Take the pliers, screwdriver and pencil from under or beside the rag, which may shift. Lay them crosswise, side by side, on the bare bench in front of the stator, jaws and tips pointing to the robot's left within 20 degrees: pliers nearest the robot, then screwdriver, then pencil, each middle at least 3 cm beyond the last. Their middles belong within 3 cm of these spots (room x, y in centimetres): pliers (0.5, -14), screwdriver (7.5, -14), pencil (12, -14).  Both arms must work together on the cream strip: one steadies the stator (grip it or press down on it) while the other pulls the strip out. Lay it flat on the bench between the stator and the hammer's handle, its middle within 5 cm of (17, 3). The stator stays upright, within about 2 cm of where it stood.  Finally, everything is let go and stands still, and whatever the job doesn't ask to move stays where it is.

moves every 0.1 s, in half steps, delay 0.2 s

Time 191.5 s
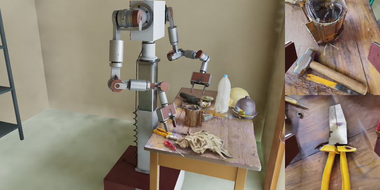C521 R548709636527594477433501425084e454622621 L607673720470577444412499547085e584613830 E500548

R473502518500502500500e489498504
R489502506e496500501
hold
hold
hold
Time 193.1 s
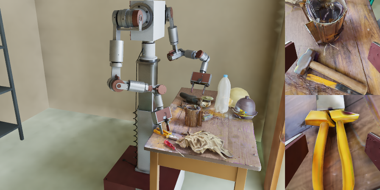C521 R539719641522594475428499431063e453622624 L607672720470577444412499547085e584613830 E500548

R503516497
R503512497
R502506499500500500460
R502500499500500500460
R502500499500500500460
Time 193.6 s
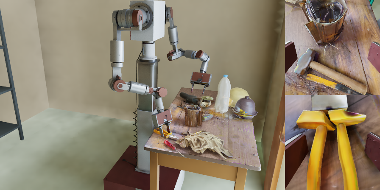C521 R540723640523594475428499431054e455622623 L607672720470577444412499547085e584613830 E500548

R500500500500500500460
R500500500500500500460
R500500500500500500460
R496492506
R491484510
R492478507
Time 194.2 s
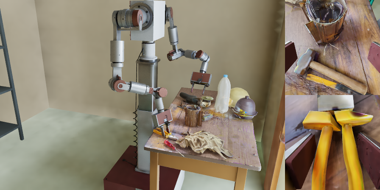C521 R540723641523594475428499431043e455622623 L607672720470577444412499547085e584613830 E500548

R495474504
R497472503
R495474504
R495474504
R495474504
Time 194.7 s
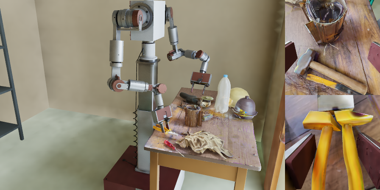C521 R539717643523594476428500431043e453622624 L607672720470577444412499547085e584613830 E500548

R499484503
R500496500
hold
hold
R501500502500498500490e499500498
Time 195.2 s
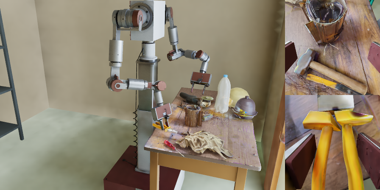C521 R538712644523594476428500431043e452621624 L607672720470577444412499547085e584613830 E500548

R503500509500492500490e501500497
R506502517501486502490e505502496
R508504527504478505490e511502496
R510504533504472505490e512502493
R512506540504468505490e516504492
R513506546504462505490e520504491
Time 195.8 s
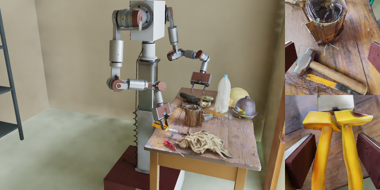C521 R539713648523595480438499422043e453622623 L607672720470577444412499547085e584613830 E500548

R514504550504456505490e524504489
R513504553504452505490e526504489
R512504555504450505490e528504488
R510504558506448504490e529504487
R510502558505446502490e529504487
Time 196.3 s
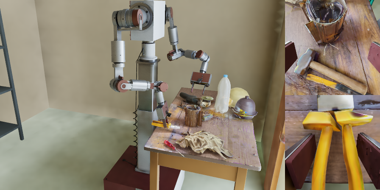C521 R542715661523597493474499404043e458623621 L607672720470577444412499547085e584613830 E500548

R507502555504444501490e531504487
R505502556504442501490e533502486
R505500554504442499490e534502488
R503498550504444499490e534502488
R502498546504446499490e533500486
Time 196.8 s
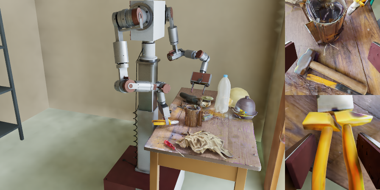C521 R543716675521597509527503404043e466624617 L607672720470577444412499547085e584613830 E500548

R500498542505448496490e531500487
R499498539504448494490e529500485
R497500533502452495490e529498487
R498500530502456495490e528498488
R499498526504458494490e526498489
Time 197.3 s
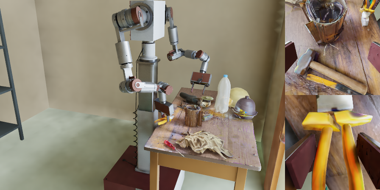C521 R543716686516596522571505429043e474624613 L607672720470577444412499547085e584613830 E500548

R499496522504464494490e521498488
R498498518502470495490e520498491
R497500516502474495490e518498491
R500498513502478495490e514498493
R500498506501484497490e509498497
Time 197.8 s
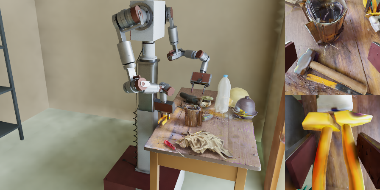C521 R543715693512595530591502458043e480623611 L607672720470577444412499547085e584613830 E500548

R499500504502492499490e506500498
Re502500499
hold
hold
hold
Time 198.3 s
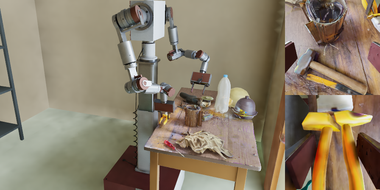C521 R543715694510594532594501467043e482623610 L607672720470577444412499547085e584613830 E500548

hold
R501508502
R501518502
R501522504e477506536
R502522506e470506545
R498520507
R501516502
R500514500e479502531
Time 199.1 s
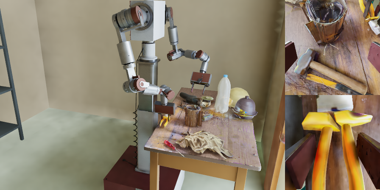C521 R543720694510594532595501467043e479624615 L607672720470577444412499547085e584613830 E500548

R501512502e475502537
R498506505498502501514
R499500503498500501511
R500498500500500500508
hold
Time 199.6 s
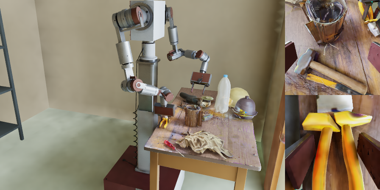C521 R543723695510594532595501468051e475625621 L607672720470577444412499547085e584613830 E500548

hold
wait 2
R500490500
R500480500
R500476500
R500476500
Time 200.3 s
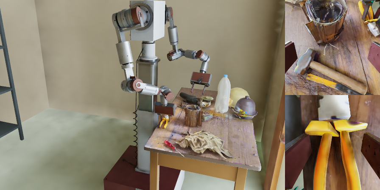C521 R544721696511594532595500468055e475625621 L607672720470577444412499547085e584613830 E500548

R499476498e482500509
R499474498e483500511
R498476501500500500495
R500476500500500500495
R500486500
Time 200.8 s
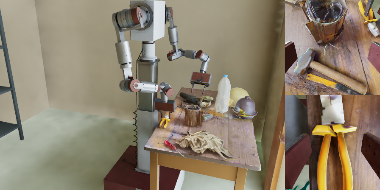C521 R544714696511594532595500468054e473624621 L607672720470577444412499547085e584613830 E500548

hold
hold
hold
R506498500500504500500e497500503
R525490497502516499500e494500513
R547480496505530496500e489500523
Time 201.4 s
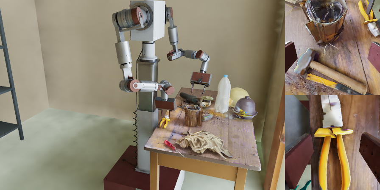C521 R545711696511594532594500467051e472624622 L607672720470577444412499547085e584613830 E500548

R568472488507544495500e486498537
R582466475508558497500e482498549
R588466455509570497500e481496558
R586470431509578497500e476492562
R574478405510584498500e475488566
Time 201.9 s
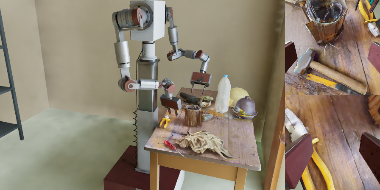C521 R558707691523593530578500438051e470624628 L607672720470577444412499547085e584613830 E500548

R553488383509588501500e476486570
R527500363508592505500e476482570
R496512348508594505500e478480568
R464524341505592507500e476478564
R431534344501586508500e479476559
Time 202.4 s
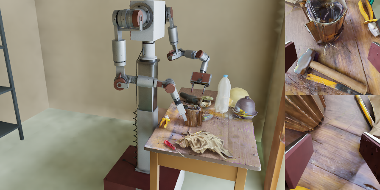C521 R575702659541591507500508400051e463621647 L607672720470577444411499547085e584613831 E500548

R409536354499580509500e481476554
R392536371497572510500e483478547
R388532391497562510500e486480539
R397526416497550510500e489484529
R419518442496536508500e493488522
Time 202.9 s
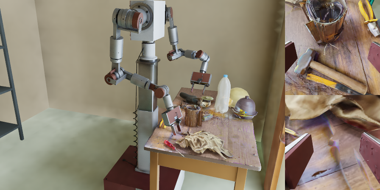C521 R554711621529594479431505428051e458615661 L607672720470577444411499547085e584613831 E500548

R451510469497520503500e494492513
R481504490498508501500e498496505
R495502498
hold
hold
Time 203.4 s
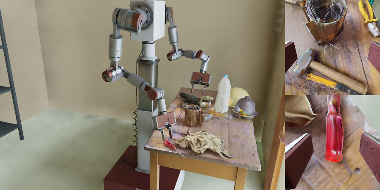C521 R539714610519594471416500446051e456613665 L607672720470577444411499547085e584613831 E500548

hold
R505506496
R510514492502504499500
R511518490502504499495e504516464
R507518491501502502495e497518456
R504520488
R505520490
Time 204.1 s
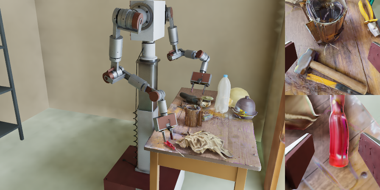C521 R541717610518594472415501448048e457614662 L607672720470577444411499547085e584613831 E500548

R504518492
R504516494e497508474
R504514494e494508470
R502512493
R501506496499500498460
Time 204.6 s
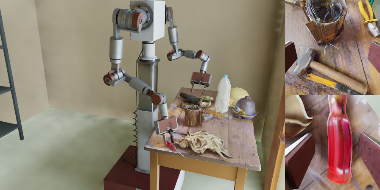C521 R542722608518594472414500448047e458617656 L607672720470577444411499547085e584613831 E500548

R499502498500500500460
R500500500500500500472
R500500500500500500475
R500500500500500500475
R500500500500500500475
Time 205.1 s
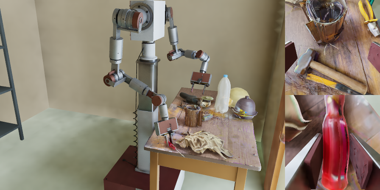C521 R542723607518594472415501448025e458617654 L607672720470577444411499547085e584613831 E500548

R500488500
R500476500
R499474503
R496474506e483498493
R496474506e481500490
R495474504
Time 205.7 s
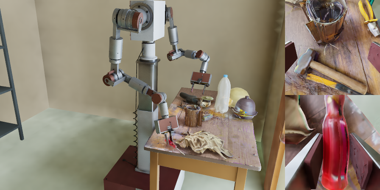C521 R543719606518594471415500448025e457617654 L607672720470577444411499547085e584613831 E500548

R495474504
R496474506
R498486505
Re495502493
Re497502491
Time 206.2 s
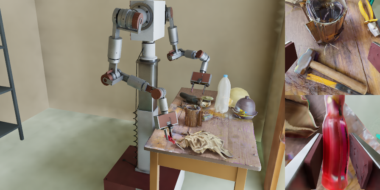C521 R542712608518594471415500448025e453616654 L607672720470577444411499547085e584613831 E500548

hold
hold
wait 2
R501496497500496500490e495500493
R504486494500486500490e486502479
R506474494500472500490e472504463
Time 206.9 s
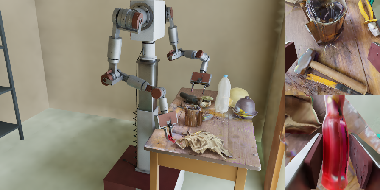C521 R542712609518594472415501447025e452616653 L607672720470577444411499547085e584613831 E500548

R505464496500460500490e461502444
R504454505502450499490e451500430
R500448517502440499490e446496422
R490444531502434499490e444490416
R481444547503430501490e444484416
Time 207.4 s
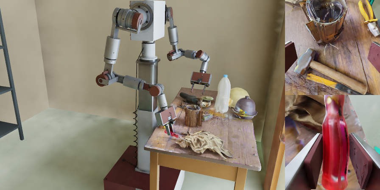C521 R544704609526594479434502425025e445617643 L607672720470577444411499547085e584613831 E500548

R470446558503430501490e449480416
R462450560504436501490e453478423
R458460555504444501490e462478435
R463470545504456501490e472482451
R474482528503474501490e483488472
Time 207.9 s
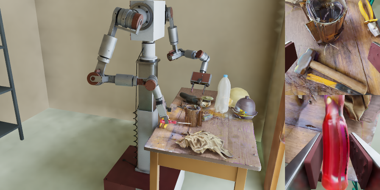C521 R538688624533594503497504400025e431613621 L607672720470577444411499547085e584613831 E500548

R489492510500492500490e494496489
hold
hold
hold
hold
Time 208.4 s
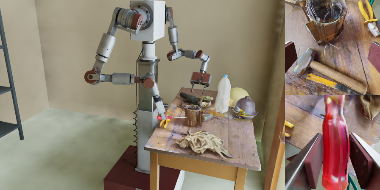C521 R533685629532594510513506401025e428611615 L607672720470577444411499547085e584613831 E500548

R505506509503496501490e508504497
R516520533504484501490e523514500
R531534563504470499490e542524504
R542548593506458498490e563532505
R552556613506448498490e582538504
R554558621503440497490e596538506
R551556618502434495490e601534504
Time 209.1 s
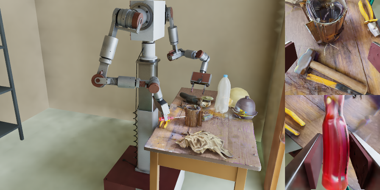C521 R538692641528594519534509406025e435614615 L607672720470577444412499547085e584613830 E500548

R548554608500434494490e605528502
R544552591495436491490e604520500
R538548569493440492490e596514499
R530540547494450494490e582508498
R524528530494464496490e561504497
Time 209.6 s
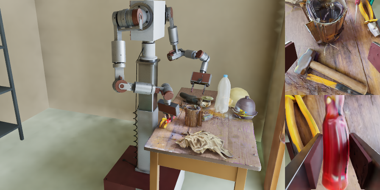C521 R550709671515593533585505447025e463623616 L607672720470577444412499547085e584613830 E500548

R514516516497480497490e536502500
R508506505499492498490e513500500
hold
hold
hold
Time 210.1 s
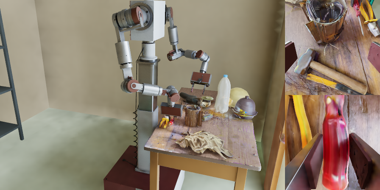C521 R554715676510594532595501468025e475624616 L607672720470577444412499547085e584613830 E500548

hold
R501510502
R501520502
R501522502
R501522502
R501520502
R501516502
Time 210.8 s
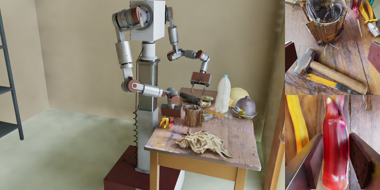C521 R554719677510594532595501468025e476624617 L607672720470577444412499547085e584613830 E500548

R501512502
R501512502
R500506500499500498514
R500502500499500498511
R500500500500500500506
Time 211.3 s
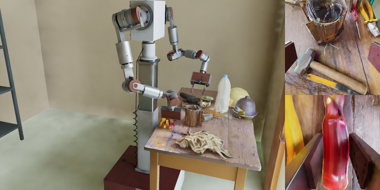C521 R554723677510594532595501468027e477624618 L607672720470577444412499547085e584613830 E500548

hold
hold
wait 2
R500490500
R500480500
R500476500
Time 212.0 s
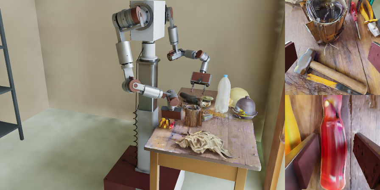C521 R555722677511594533595500468037e477624618 L607672720470577444412499547085e584613830 E500548

R500476500
R500476500500500500495
R499476498500500500495
R499474498500500500490
R500474500500500500491
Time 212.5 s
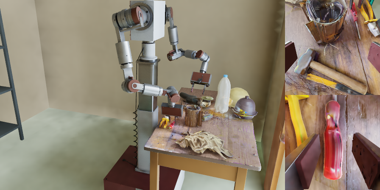C521 R555716678511594533595500468034e476624617 L607672720470577444412499547085e584613830 E500548

R500486500
hold
hold
hold
R509502490498504501500e506500504
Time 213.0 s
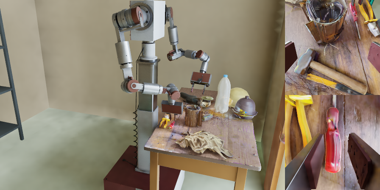C521 R555711678511594533595500468025e476624616 L607672720470577444412499547085e584613830 E500548

R535506468491510503500e520500514
R565510438482520504500e540500528
R584508416479530506500e557498539
R586506403474538511500e568494548
R578500399473542514500e579490554
R560494408475544518500e580484556
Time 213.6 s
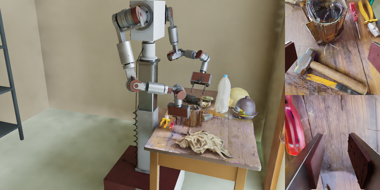C521 R568715662511598517587499451025e484623622 L607672720470577444412499547085e584613830 E500548

R538492422478544521500e581478558
R520488444481540524500e576474556
R502486463483534523500e567472550
R493484481486528520500e554474542
R491486493491520516500e541480532
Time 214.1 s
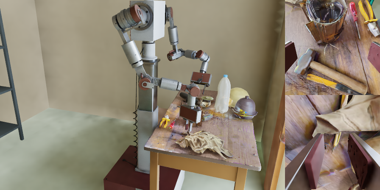C521 R578713640493600494562499421025e503619636 L607672720470577444412499547085e584613830 E500548

R494490500497510510500e524486519
R499496503e509494507
hold
hold
hold
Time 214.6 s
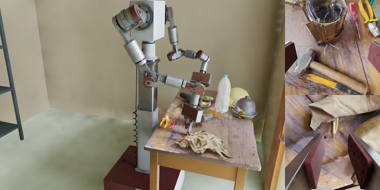C521 R576711638482598490552500414025e511616642 L607672720470577444412499547085e584613830 E500548

hold
R497510497498500501495
R494518496498500501495
R496522495500502500495
R497524497
R497524497
R495522498e506500483
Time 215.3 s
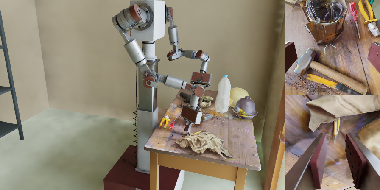C521 R575714638482598489551500414020e511615642 L607672720470577444412499547085e584613830 E500548

R495522498e508500482
R496524495
R499522496
R499518496
R497516497
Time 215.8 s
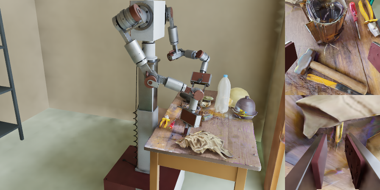C521 R574721638482598490551501414019e513615639 L607672720470577444412499547085e584613830 E500548

R497514499
R500506500498500501495
R500500500500500500495
R500500500500500500495
R500500500500500500495
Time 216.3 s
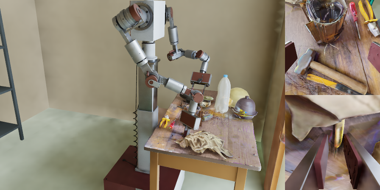C521 R574724637482598489551500414015e514615639 L607672720470577444412499547085e584613830 E500548

R500500500500498500495
R500500500500500500495
R500500500500500500495
R500500500500500500495
R500500500500500500495
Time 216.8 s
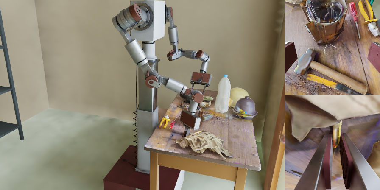C521 R574724637482598489551500414007e514615639 L607672720470577444412499547085e584613830 E500548

R500500500500500500495
R499496496499500503508
R495492491498500505500
R488494490
R480498486e476512481
R476500485e469516479
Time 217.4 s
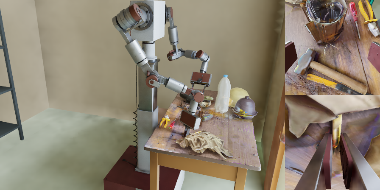C521 R573724637480597489551500414007e515615638 L607672720470577444412499547085e584613830 E500548

R475500484
R476500485
R474502486
R474502486
R474500486
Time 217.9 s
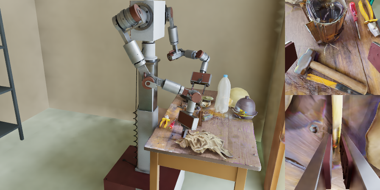C521 R568723633480597488551500414007e508618635 L607672720470577444412499547085e584613830 E500548

R476500485
R476502485
R476502485
R474500486
R476500485
